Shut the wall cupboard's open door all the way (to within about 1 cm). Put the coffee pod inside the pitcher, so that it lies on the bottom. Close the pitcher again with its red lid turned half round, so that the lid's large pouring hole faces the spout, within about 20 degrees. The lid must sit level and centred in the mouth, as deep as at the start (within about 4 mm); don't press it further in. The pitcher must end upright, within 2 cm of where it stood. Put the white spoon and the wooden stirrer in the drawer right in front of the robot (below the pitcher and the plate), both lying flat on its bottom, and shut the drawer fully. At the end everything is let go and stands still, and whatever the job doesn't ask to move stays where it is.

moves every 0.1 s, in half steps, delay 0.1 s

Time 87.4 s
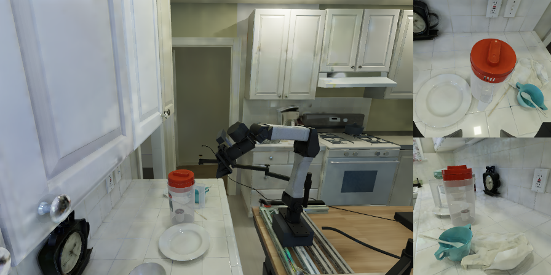C515 R513597463424562520519492598051

R555552490503498505500
R542556490500498509500
R532558492499500512500
R512532494497502515500
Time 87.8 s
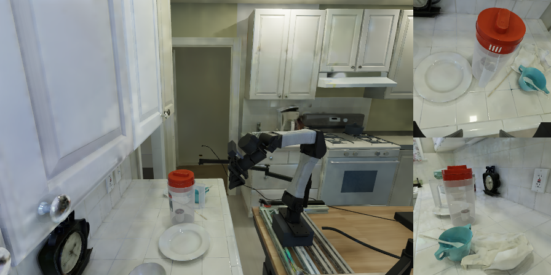C515 R526609461427566519514487598052

R507528492497502515500
R507532492496502518500
R519552493497500515500
R515542494496500513500
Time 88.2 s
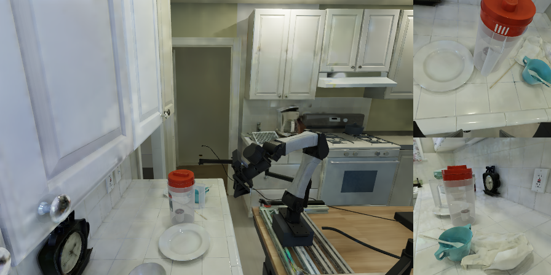C515 R531618461427566518512486598052

R512540492496502513500
R510542488495500516500
R517556489497500515500
R512544494496502513500
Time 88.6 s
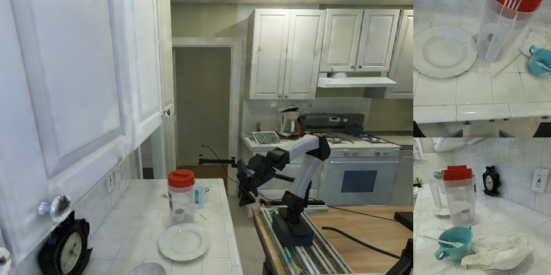C515 R537629460428567517508484598052

R507542492494502514500
R503544487493502517500
R509560486493500517500
R503544489494500514500
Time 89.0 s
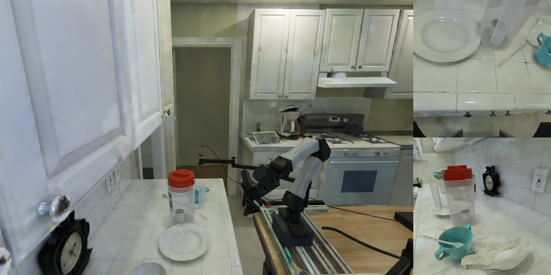C515 R542640460428568516506483598052

R496544488493502517500
R490546485490502521500
R490544485492500520500
R489550488493502517500
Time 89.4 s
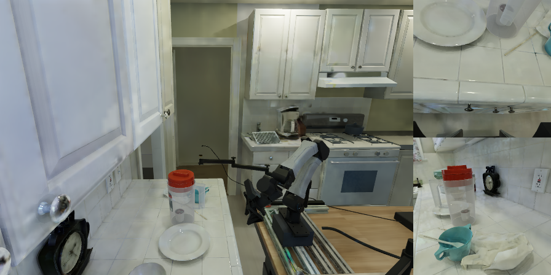C515 R545651459428568515503482598052

R482546487491502518500
R479550486490502516500
R481550489492502515500
R475540486491502518500
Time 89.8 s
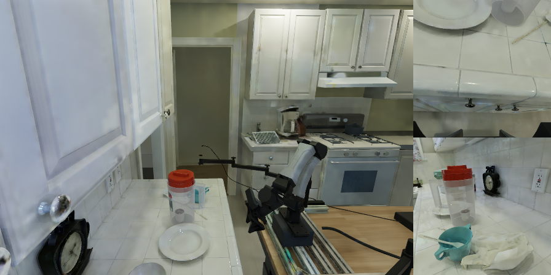C515 R547661459428568515502481598052

R472534485489502519500
R471528483489502519500
R472526485490502521500
R470524486490502521500
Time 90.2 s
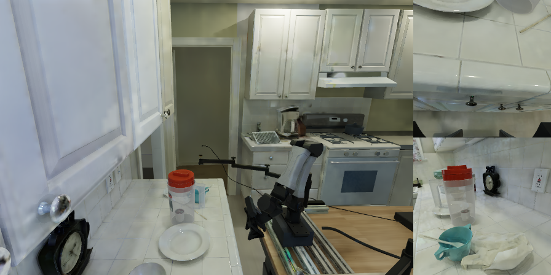C515 R546670459428568515502481598052

R474522489491502518500
R471516488492502520500
R471514488490502521500
R473516491492502520500
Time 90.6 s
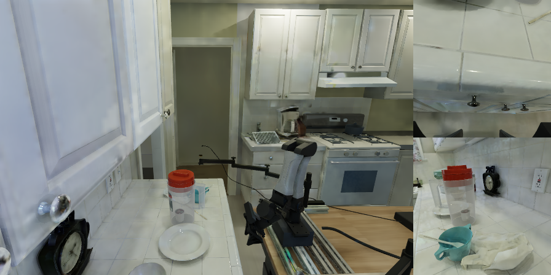C515 R546677459427567514502481598052

R477516494493502517500
R476514492493502517500
R476510492493502517500
R477502494495500516500
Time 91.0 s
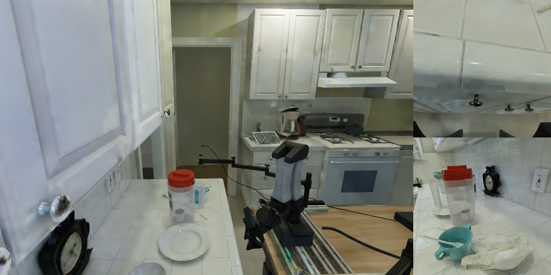C515 R545683458427567514502482598052

R483498498496500513500
R486496498496500513500
R490502503498502510500
R496506506501502506500
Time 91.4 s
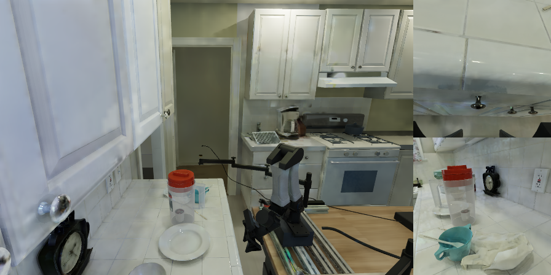C515 R544685458426566513502482598052

R496504506501502506500
R494502505499502507500
R493498504499502507500
R491494505499502507500
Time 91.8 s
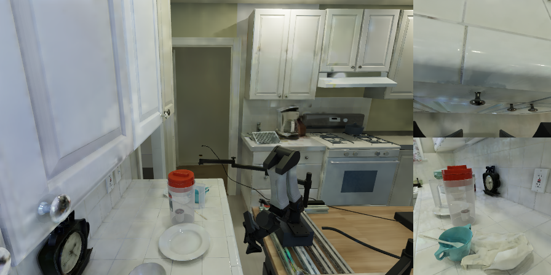C515 R545688459427567514502481598052

R490490503498502510500
R490490503498502510500
R490490503499502507500
R494492505499502507500
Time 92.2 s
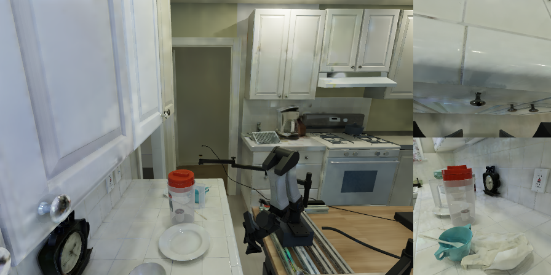C515 R545688458427566514502482598052

R494492505501502506500
R495494503
R496496502
hold
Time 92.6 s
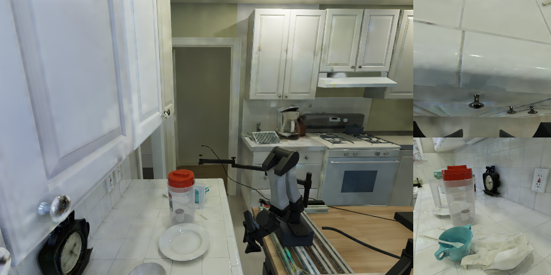C515 R544687459425564514503482598052

hold
hold
hold
R495504503508498503500
R485508506519500506500
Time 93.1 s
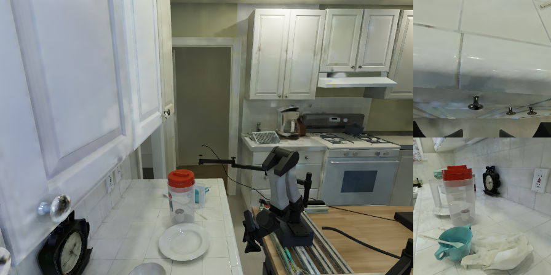C515 R544686459424564515504481598052

R478512505527498509500
R464508496527496513500
R456502489526496516500
R456502489527496518500
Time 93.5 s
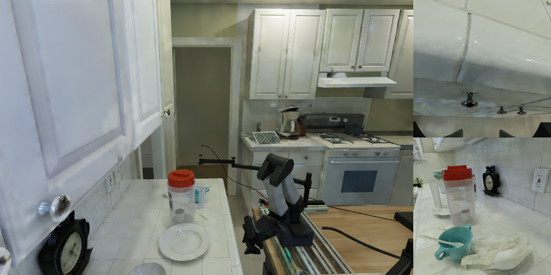C515 R544691462425561523502467594052

R459502490527496518500
R461506491528496515500
R460508492526496516500
R455512487523496515500
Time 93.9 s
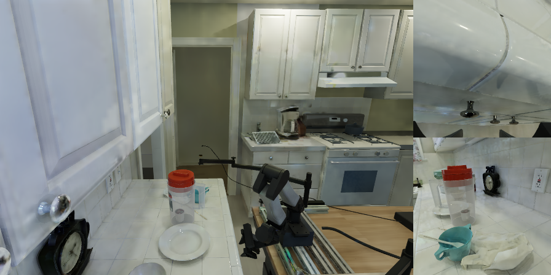C515 R539694461421553530502452588052

R457518486514496515500
R460520484506494512500
R467522488501494511500
R469522491500496509500
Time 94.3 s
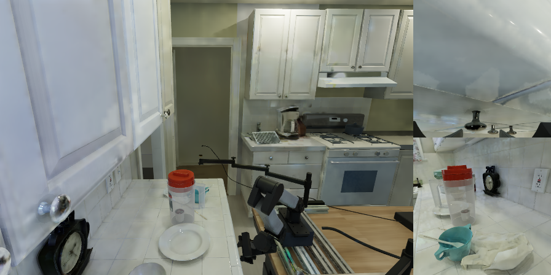C515 R535698461418547533501444583052

R473512491497498508500
R478504489495498507500
R482496487494498505500
R486498489495498503500
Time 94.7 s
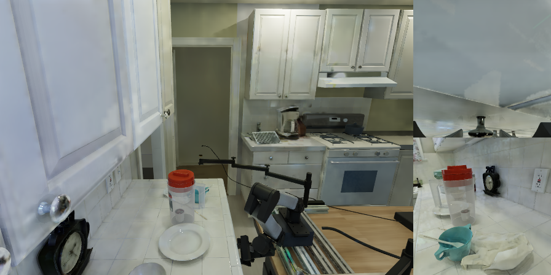C515 R533701461417545533502444583052

R488502490
R488502490
R493502490496498502460
R493502490496498502460
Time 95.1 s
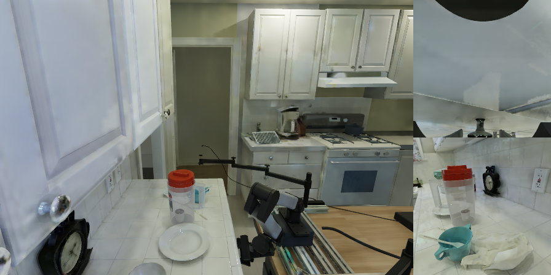C515 R533700461416544533503444583045

R496502493497498499463
R497500495498500501473
R497500495498500501473
R497500495498500501473
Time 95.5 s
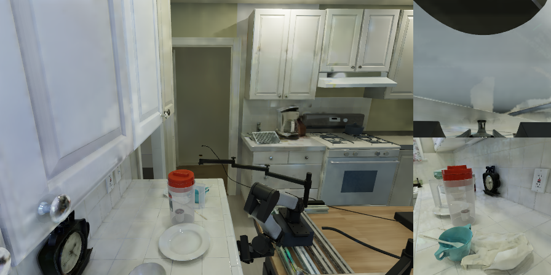C515 R532701460416544532502444583028

R505504497498502496490
R513506500499504494490
R521506502500506491490
R530506505500510487490
R539508507499512485490
R550508506498512483490
R558508504493512481490
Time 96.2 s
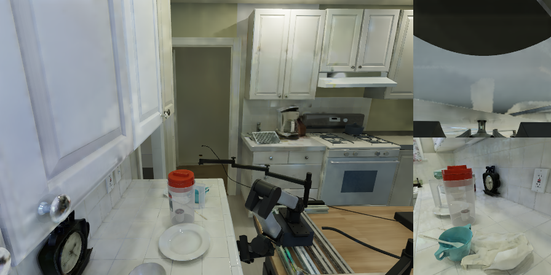C515 R534701460419547534503444583028

R563508499485512480490
R566508497479512481490
R568506497472510481490
R568506497468512482490
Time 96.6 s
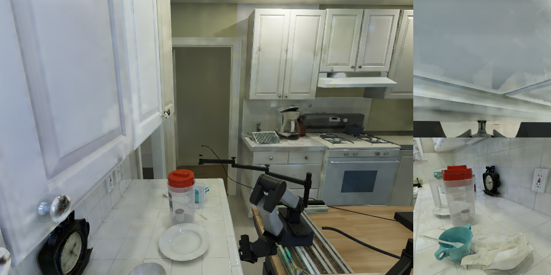C515 R539701460424553537503446584028

R566504497468512482490
R553506498475510486490
R550504497476508488490
R548504498477508487490
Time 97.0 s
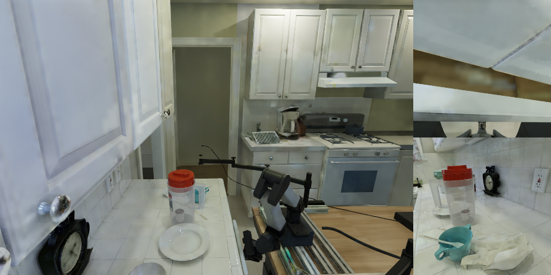C515 R545701460428561533502454589027

R549502499477508487490
R545502500480508488490
R543502500483508489490
R543502500483508489490
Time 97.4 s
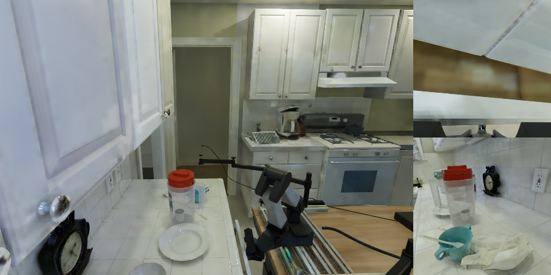C515 R548701460431565531502460591027

R546500501481510489490
R544500502481510489490
R539500502485508492490
R532500501487508493490
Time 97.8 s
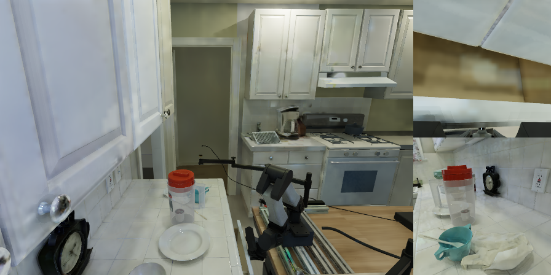C515 R550701460433568529502464593027

R528500501490506494490
R526500502490506494490
R526500502491506496490
R522500504493506495490
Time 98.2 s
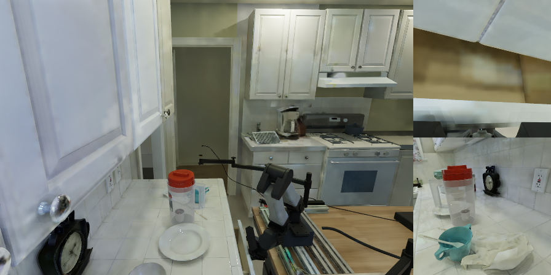C515 R552701460434570528502465594027

R515500503495506498490
R508500503
hold
hold
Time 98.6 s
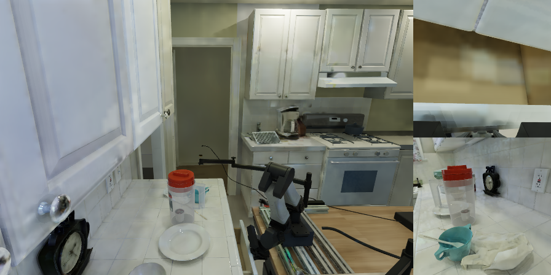C515 R554701459436572526503468595027

hold
hold
hold
hold
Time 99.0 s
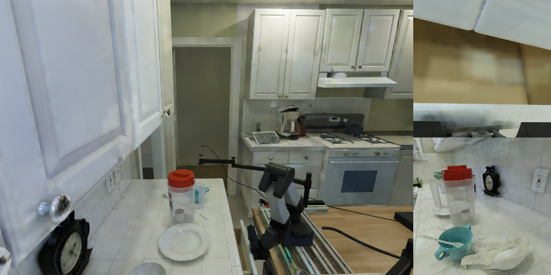C515 R554701459436572526503468595027

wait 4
R498500501500502500519
R498500501500502500519
R498500501500500500518
R495498498504492500500
R492498497506490499500
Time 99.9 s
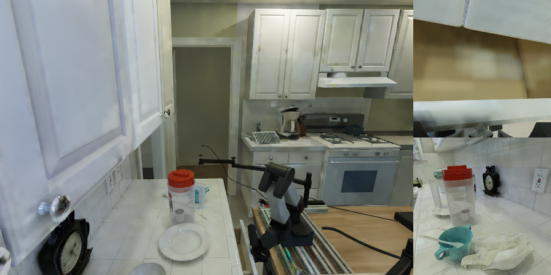C515 R555701460436572527508471595046

R492498497506490499500
R492498497506490499500
R495498498506492499500
R505480502499494494500
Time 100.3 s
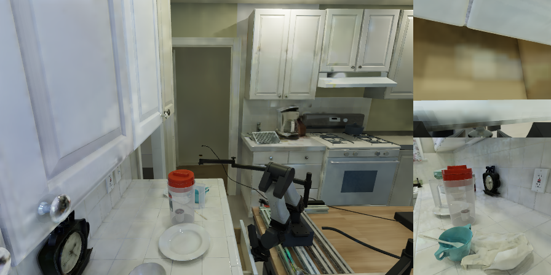C515 R555701460436572527506469595045

R518460504493496490500
R520446503486498491500
R531450513489498488500
R538464521494498485500
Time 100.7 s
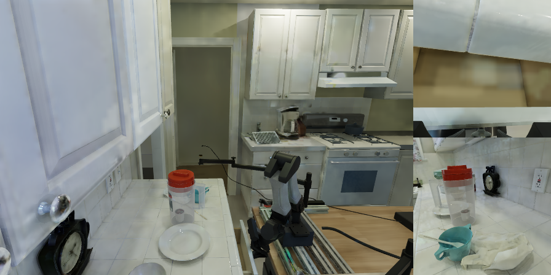C515 R554693458434572520505477597045

R539470523498498483500
R536472522501498484500
R536474522502500486500
R537478524503500485500
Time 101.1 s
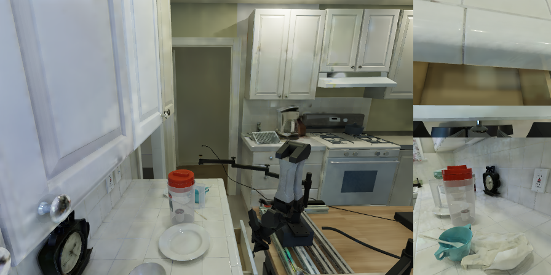C515 R554684457433573514504485599045

R539480527505500484500
R537480528503498485500
R532476524502498486500
R516472514498496492500
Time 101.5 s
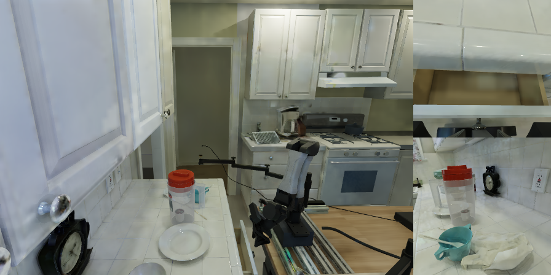C515 R554677458432572511504489599045

R505468506495494494500
R479474499493494499500
R457476491489496505500
R444486488489496505500
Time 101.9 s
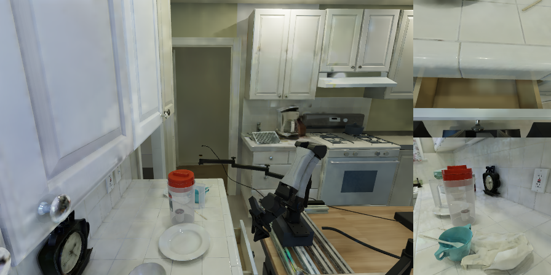C515 R553672459431572507504494600045

R435490482488494511500
R428488478485494514500
R422486475484494517500
R422488475485496519500
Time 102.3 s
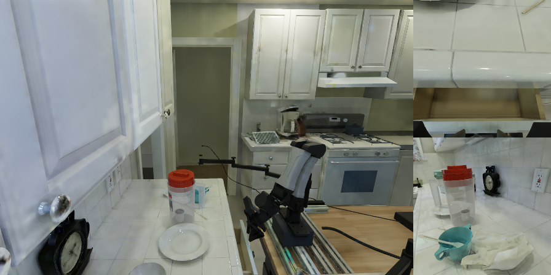C515 R547674460431572506504497600045

R425494476485498519500
R439504477489498517500
R450512481489498514500
R457514482491498514500
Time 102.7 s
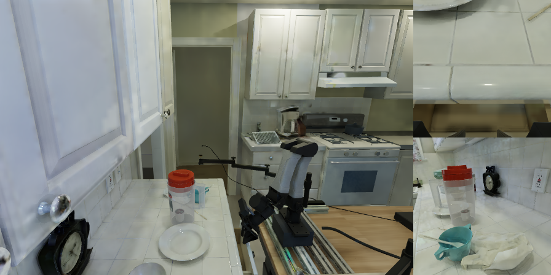C515 R541677459429571503504500600045

R463514485493500513500
R469510487495500512500
R475508490496500509500
R479506490495500507500
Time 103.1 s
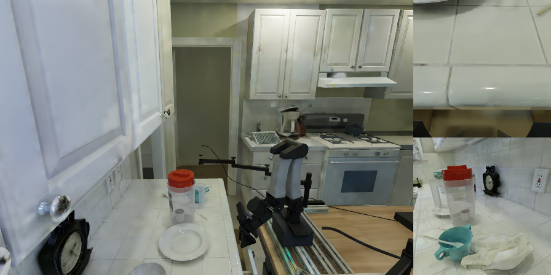C515 R539681458428570502504501600045

R485510492
R488512495497500504500
R491516496498502501500
R494512496
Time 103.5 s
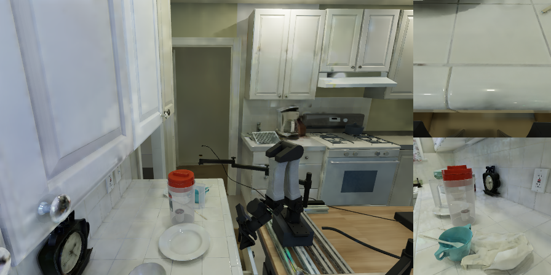C515 R538683458428569501503502600045

R491508496
R491502496
R492502497
R492502497
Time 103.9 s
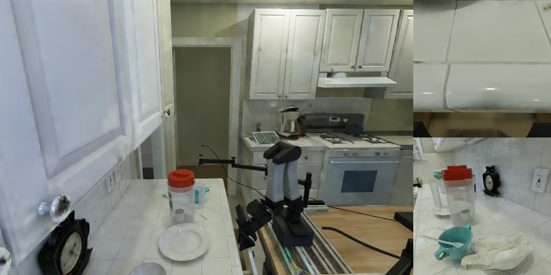C515 R538684458428569501503502600045

R492502497
R494502496
R495500498
R496500500
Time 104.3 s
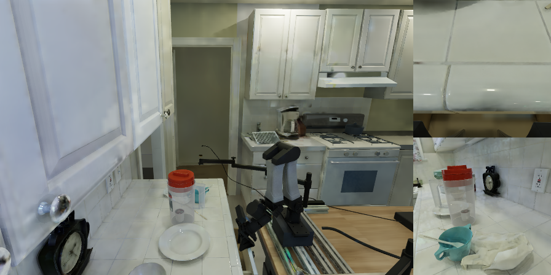C515 R537684457427569501503502600045

R497498499
hold
R513502503504502494500
R523506506508502489500
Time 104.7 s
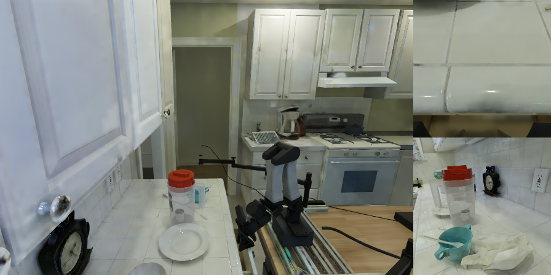C515 R537684457427569501504503600045

R531506509511502486500
R536504509512502485500
R541504510513502482500
R546506510515502481500
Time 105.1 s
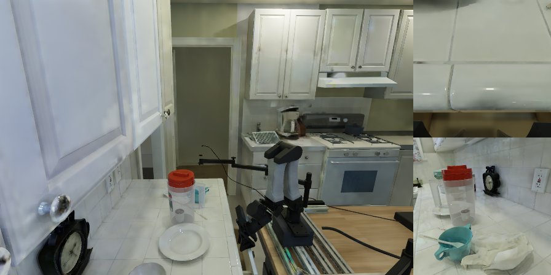C515 R538684457429570503504501600045

R554510513513502477500
R559512515514502475500
R567516517514502470500
R574518518513502469500
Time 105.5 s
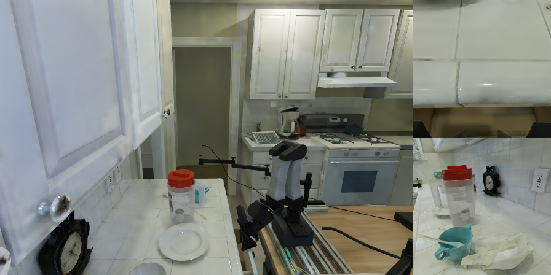C515 R540682456431572505505498600045

R577518519515502468500
R583522521516500465500
R588524522517500462500
R593526524516498460500
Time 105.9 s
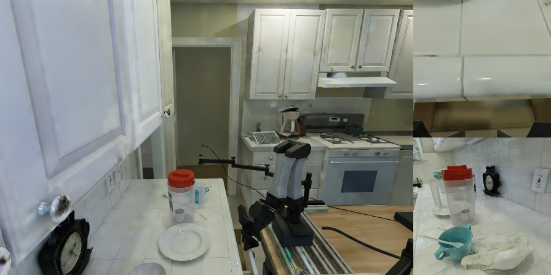C515 R542681455433574508508496600045

R590528526515498463500
R588528527515496463500
R587528525515496463500
R589528524514494461500
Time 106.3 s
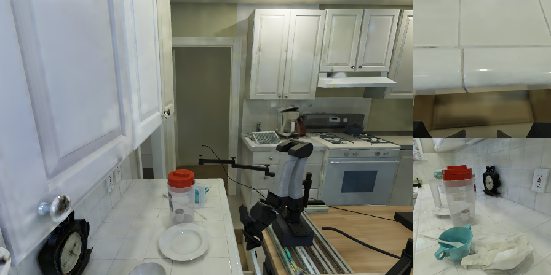C515 R545681455437577511510494599045

R584528524513494464500
R585528521512492462500
R586526519512492462500
R584526520511492465500
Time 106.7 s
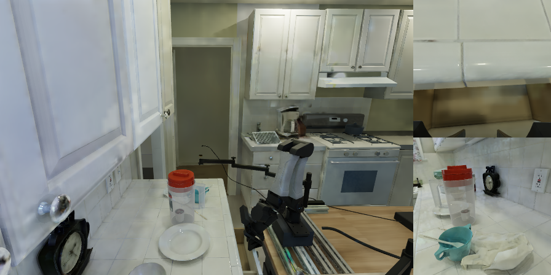C515 R547681455439578512510493599045

R582526519509492466500
R577526519508492467500
R573526519509492469500
R573526519509490469500
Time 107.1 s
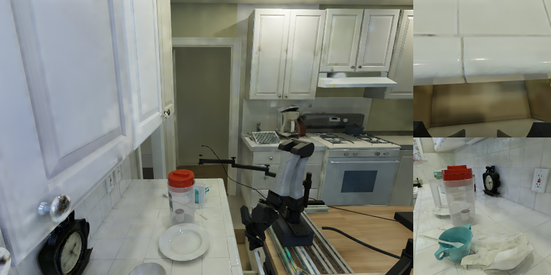C515 R549681455441579513511491599045

R571526520509490469500
R568526519508492471500
R564526519508492471500
R559524519507494474500
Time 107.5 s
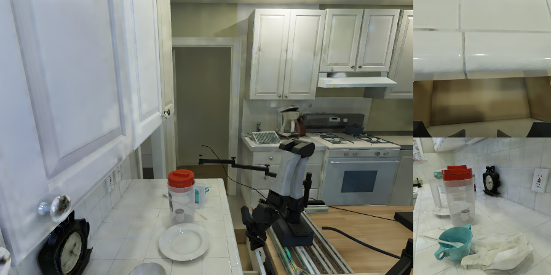C515 R550681455442581513509490599045

R555524519508494476500
R553522520506494477500
R550522519507496478500
R550522519507496478500
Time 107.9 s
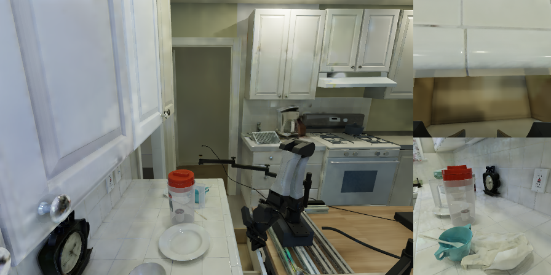C515 R551681454443581513508491599045

R550522519507496478500
R549522520507496478500
R549522520507496478500
R549522520507496478500
R547522521508496480500
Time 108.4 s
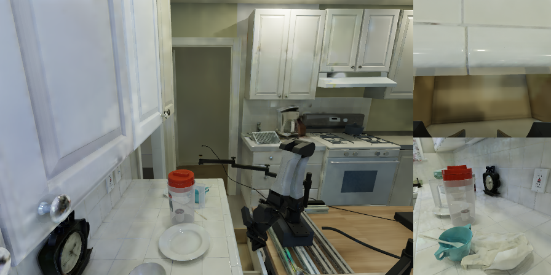C515 R552681454444582512508491599045

R545520522508496480500
R543520523509498482500
R543520523509498482500
R541520524509498482500
